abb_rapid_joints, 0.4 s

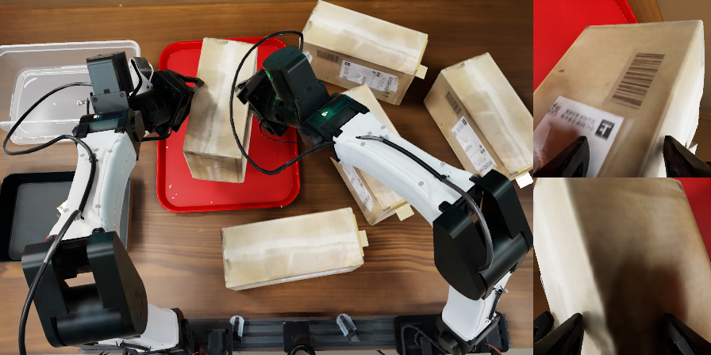R joints 36 113 87 -15 -7 79, 426 103 179, 51 56 -66, -40 -52 -75, 50. L joints 9 97 68 -22 35 -49, 438 205 183, 59 -52 -62, 42 -46 78, 47. Camera 34 67 920, 30 1 -95, -4 -100 -2
T_ROB_R: MoveAbsJ [36.5,113.0,87.2,-14.9,-6.9,78.9], vmax, fine, tool0;
T_ROB_R: g_MoveTo 50.5;
T_ROB_L: MoveAbsJ [8.5,96.7,67.6,-21.8,35.2,-49.3], vmax, fine, tool0;
T_ROB_L: g_MoveTo 46.8;

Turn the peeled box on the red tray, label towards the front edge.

T_ROB_R: MoveAbsJ [33.9,119.6,97.7,-20.9,-27.3,63.7], vmax, fine, tool0;
T_ROB_R: g_MoveTo 50.8;
T_ROB_L: MoveAbsJ [1.7,81.3,51.3,-10.3,16.4,-73.1], vmax, fine, tool0;
T_ROB_L: g_MoveTo 47.1;
